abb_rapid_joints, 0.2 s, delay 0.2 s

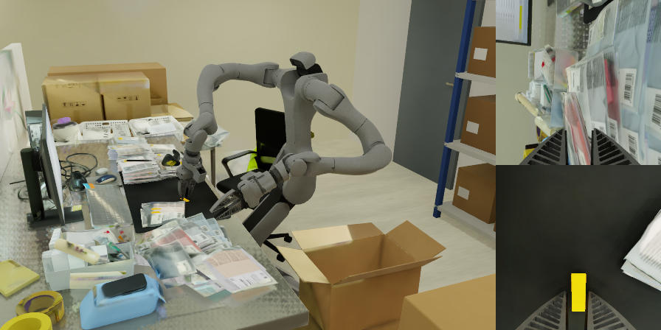R joints 14 -7 -127 -92 29 -57 55, 248 -101 24, 12 -32 -94, 93 37 -1, 19. L joints 131 29 -16 -142 57 15 -31, 226 334 136, 90 -1 -44, -44 -6 -90, 25. Base. Camera 615 1715 841, -33 -88 -34, -94 35 0
T_ROB_R: MoveAbsJ [13.9,-6.9,-126.7,-91.5,29.0,-57.3,54.7], vmax, fine, tool0;
T_ROB_R: g_MoveTo 18.6;
T_ROB_L: MoveAbsJ [131.4,28.8,-16.3,-142.2,56.6,14.8,-30.8], vmax, fine, tool0;
T_ROB_L: g_MoveTo 24.6;
Set_base [0.0,0.0,0.0];

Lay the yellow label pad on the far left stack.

T_ROB_R: MoveAbsJ [13.5,-6.7,-126.8,-91.3,29.0,-57.6,54.4], vmax, fine, tool0;
T_ROB_R: g_MoveTo 19.3;
T_ROB_L: g_MoveTo 25.6;
Set_base [0.0,0.1,0.0];
